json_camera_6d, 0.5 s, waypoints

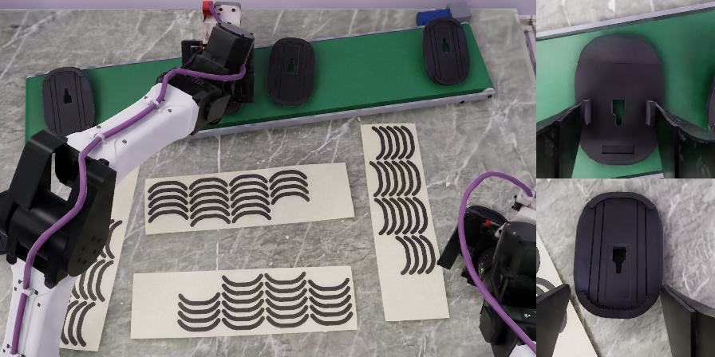R 338 120 846, 27 -35 90, 92 38 -13, 86. L -84 -172 949, -2 -44 90, 100 2 3, 64. Camera 863, 2 -39 -92
{"right": {"position": [0.338, 0.120, 0.846], "rotation": [0.292, -0.858, -0.422, 0.918, 0.376, -0.129], "gripper": 0.086}, "left": {"position": [-0.084, -0.172, 0.949], "rotation": [0.028, -0.900, -0.435, 0.999, 0.016, 0.031], "gripper": 0.064}}

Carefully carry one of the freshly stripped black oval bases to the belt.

{"right": {"position": [0.341, 0.118, 0.845], "rotation": [0.285, -0.853, -0.438, 0.914, 0.379, -0.144], "gripper": 0.077}, "left": {"position": [-0.085, -0.168, 0.951], "rotation": [0.039, -0.907, -0.420, 0.999, 0.027, 0.034], "gripper": 0.050}}
